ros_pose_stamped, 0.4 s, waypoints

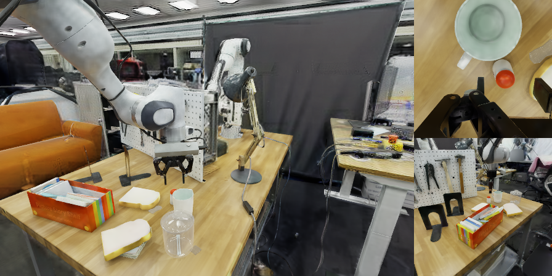R 670 -35 104, 2 2 -100, -65 76 0, 60. Camera 141 -463 486, 83 46 -30, 49 -87 1
pose: {position: {x: 0.6699, y: -0.0349, z: 0.1038}, orientation: {x: -0.345, y: 0.939, z: 0.005, w: 0.015}}
gripper: {position: 0.0600}

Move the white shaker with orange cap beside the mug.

pose: {position: {x: 0.6754, y: -0.0274, z: 0.1060}, orientation: {x: -0.430, y: 0.903, z: -0.001, w: 0.003}}
gripper: {position: 0.0602}
